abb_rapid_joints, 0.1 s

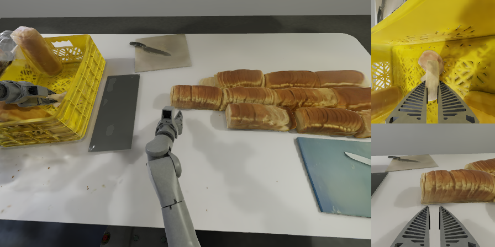R joints -43 -9 -19 -97 28 -39 -32, 688 -159 60, 84 -7 -54, -8 -100 0, 24. L joints 5 52 45 -72 25 17 -52, 728 441 113, 57 7 -82, -81 -11 -57, 24. Camera 235 -243 715, 52 5 -86, 4 -100 -3
T_ROB_R: MoveAbsJ [-42.7,-9.1,-19.0,-96.9,27.7,-39.2,-31.9], vmax, fine, tool0;
T_ROB_R: g_MoveTo 23.6;
T_ROB_L: MoveAbsJ [5.2,51.9,45.3,-71.7,25.4,17.2,-52.2], vmax, fine, tool0;
T_ROB_L: g_MoveTo 24.1;

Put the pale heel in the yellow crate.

T_ROB_R: g_MoveTo 24.7;
T_ROB_L: MoveAbsJ [5.3,51.1,45.8,-69.9,25.7,16.0,-51.1], vmax, fine, tool0;
T_ROB_L: g_MoveTo 22.4;
